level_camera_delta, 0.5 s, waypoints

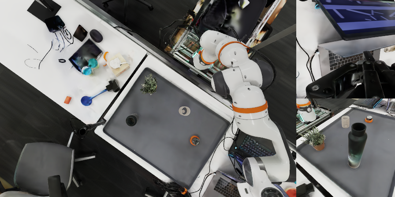R 577 853 -423, 38 89 -27, 74 -46 -48, 0. Camera 1169, 0 100 6, 100 0 0

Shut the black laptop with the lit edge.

R498506492502503499500
